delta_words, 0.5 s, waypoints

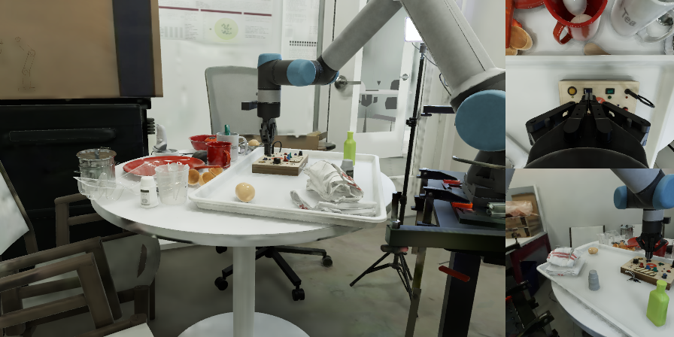R 53 250 1212, 0 100 0, 29 0 96, 1. Camera 320, 0 25 97, 100 -1 0

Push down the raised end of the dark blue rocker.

R left 4 down 5 away 3 tipaway 0 close 1
